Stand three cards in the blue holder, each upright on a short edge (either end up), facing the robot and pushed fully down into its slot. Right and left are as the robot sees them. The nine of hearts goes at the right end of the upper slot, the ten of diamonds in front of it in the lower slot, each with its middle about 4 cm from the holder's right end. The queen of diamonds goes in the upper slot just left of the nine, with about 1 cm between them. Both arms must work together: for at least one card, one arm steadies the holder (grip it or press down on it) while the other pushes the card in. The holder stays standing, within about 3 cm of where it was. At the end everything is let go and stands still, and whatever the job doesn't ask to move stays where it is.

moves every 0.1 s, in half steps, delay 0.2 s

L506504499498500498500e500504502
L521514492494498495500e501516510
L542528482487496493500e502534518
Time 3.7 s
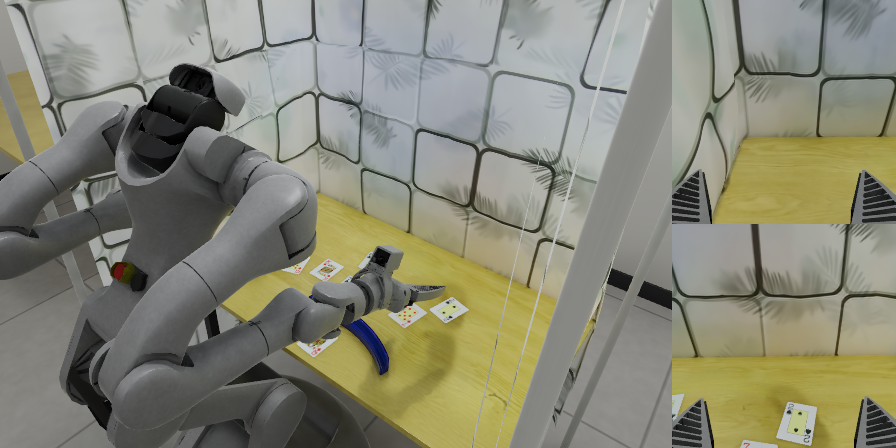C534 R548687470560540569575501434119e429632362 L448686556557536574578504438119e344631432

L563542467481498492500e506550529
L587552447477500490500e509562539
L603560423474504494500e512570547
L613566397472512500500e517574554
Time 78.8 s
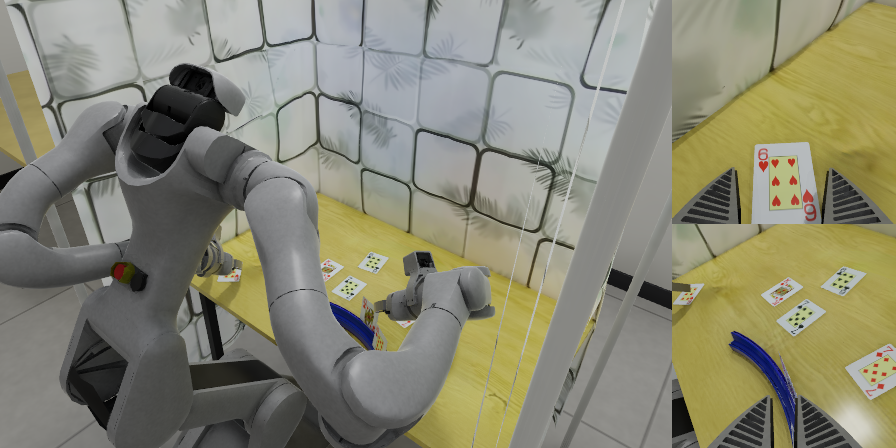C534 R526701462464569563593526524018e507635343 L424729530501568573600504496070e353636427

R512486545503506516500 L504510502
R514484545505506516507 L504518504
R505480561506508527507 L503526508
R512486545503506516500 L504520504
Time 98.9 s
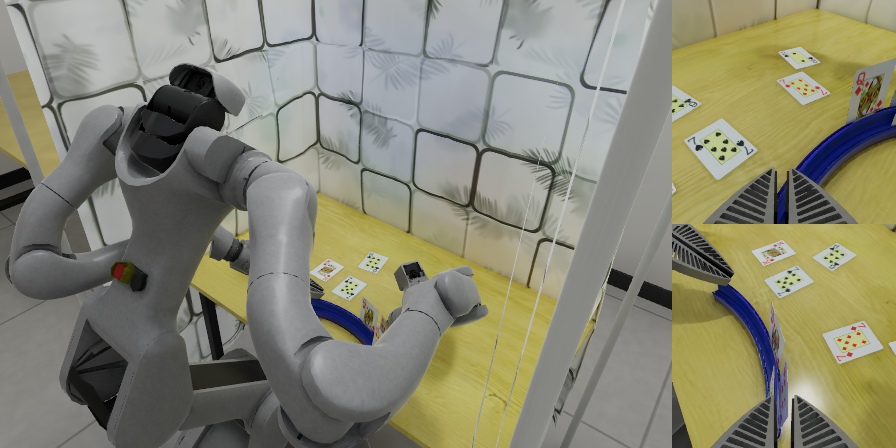C534 R532699446481580557594499533025e491622334 L490716492578561513514503401028e356651437

R500450478498502502525 L494458501500500500515
R495488492498502502508e498486496 L498486504
R494498499e502488498
hold
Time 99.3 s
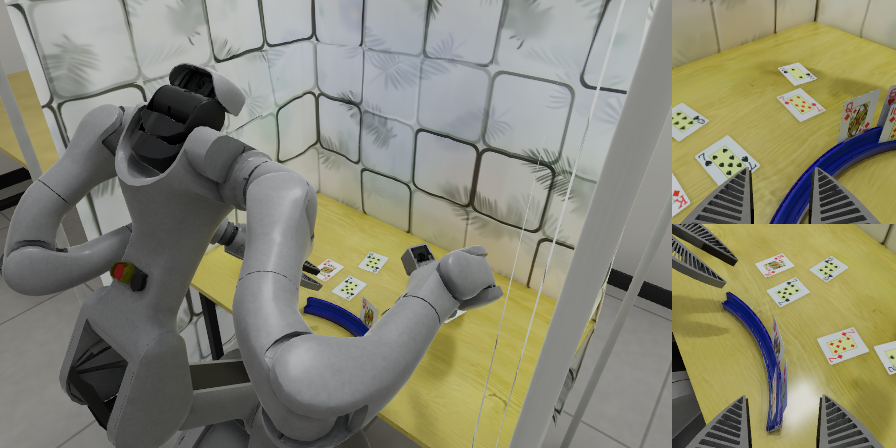C534 R532691442481581556595500532058e489619333 L489710492578561512513503401048e355650436

hold
hold
hold
hold
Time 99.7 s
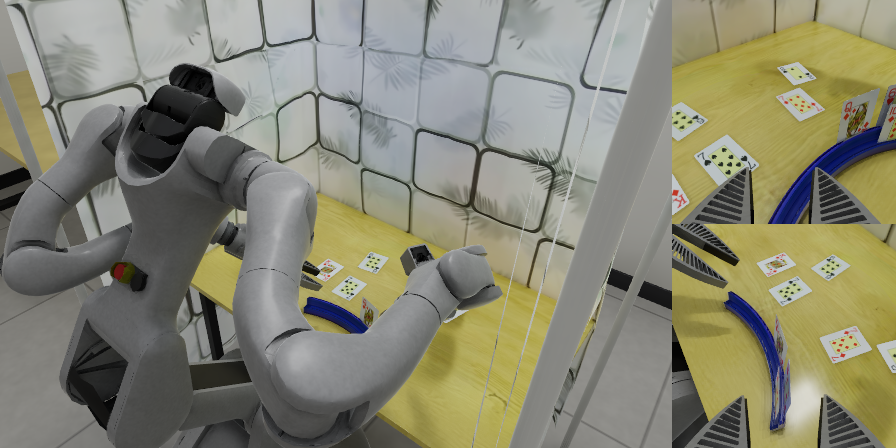C534 R532691442481581556595500532058e490619333 L489710492578561512513503401048e355650436

hold
hold
hold
hold
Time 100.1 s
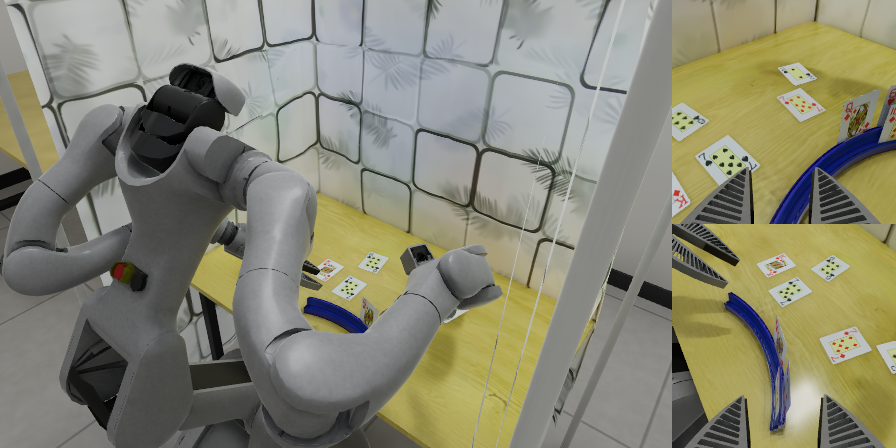C534 R532691442481581556595500532058e490619333 L489709492578561512513503401048e355650436

hold
hold
hold
hold
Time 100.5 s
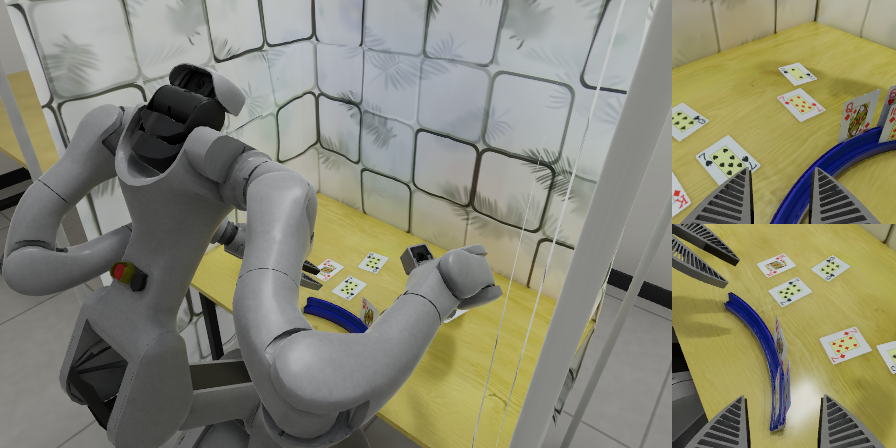C534 R532690442481581556595500532058e490619333 L489709492578561512513503401048e355650436

hold
hold
hold
hold
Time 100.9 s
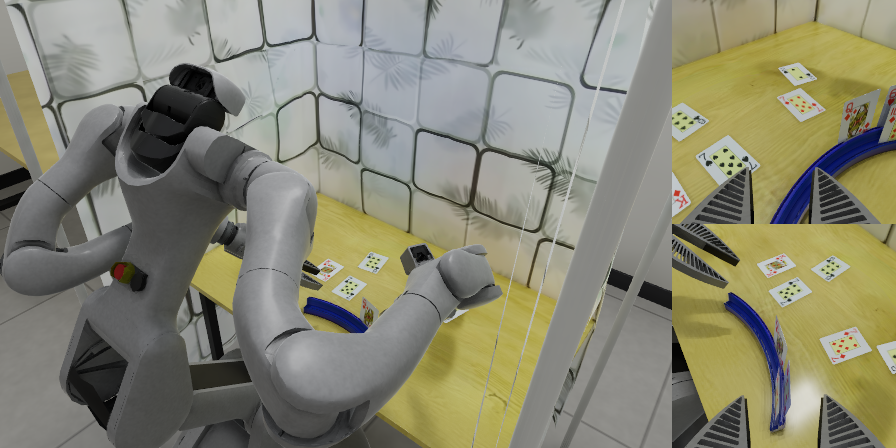C534 R532690442481581556595500532058e490619333 L489709492578561512513503401048e355650436

done
